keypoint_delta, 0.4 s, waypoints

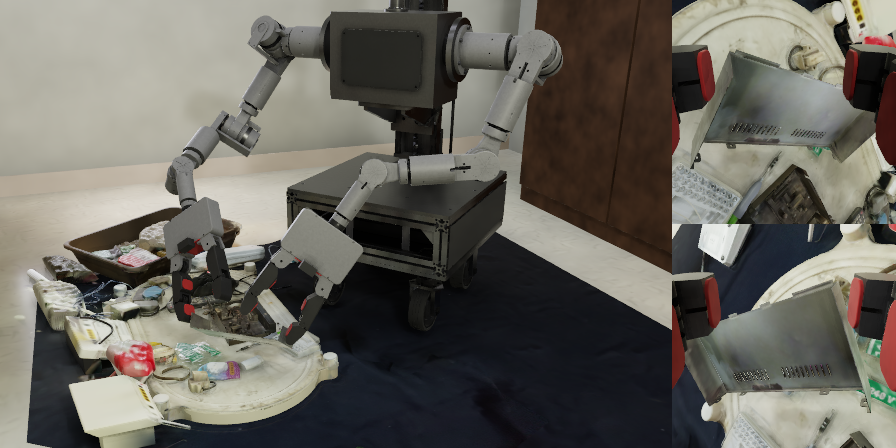R -333 772 1511, 24 62 -75, -78 59 23, 106. L -168 781 1441, -58 78 -24, -81 -57 12, 106. Base. Camera 953, 0 34 94, 100 0 0

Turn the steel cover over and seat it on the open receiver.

R495493517482499488493503507 L486495492495495527488497500 B500500500
